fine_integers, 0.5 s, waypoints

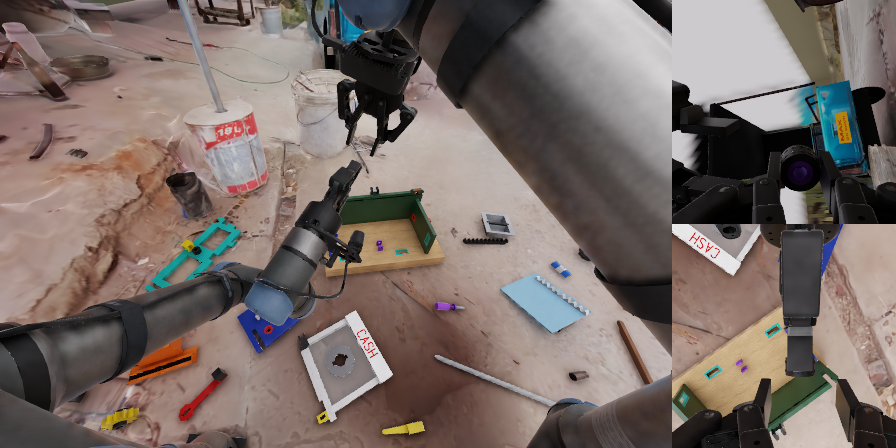R 511 -16 513, 5 23 -97, 38 89 23, 47. L 505 1 454, 88 -43 21, 29 12 -95, 28. Camera 94 4 750, 66 6 -75, 6 -100 -3
51060,-1558,51282,6200,30513,3687,4665,50471,57,45376,-6456,13817,-14746,2805

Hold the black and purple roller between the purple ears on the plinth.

51426,-347,45686,6204,30514,3696,4760,50484,52,45381,-6445,13801,-14751,0
